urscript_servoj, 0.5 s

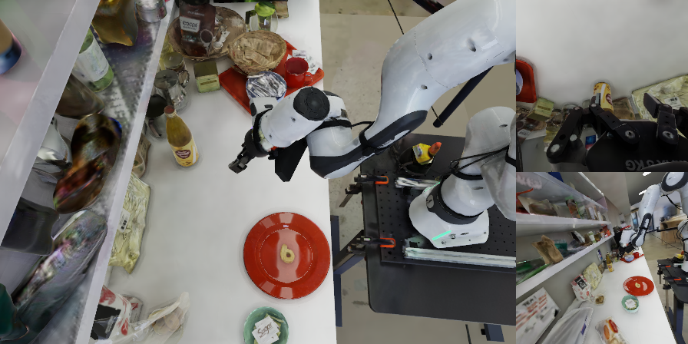R joints 9 8 -19 -142 -29 178 43, 584 -69 224, 46 -15 -87, 39 92 5, 72. Camera 496 369 1008, 3 -45 -89, -100 -8 0
servoj([0.1548, 0.1364, -0.3291, -2.4750, -0.5009, 3.0996, 0.7430])
rq_move(45)

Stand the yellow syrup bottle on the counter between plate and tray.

servoj([-0.4194, 0.2887, 0.1232, -2.1859, -0.3926, 3.2350, 0.3106])
rq_move(46)
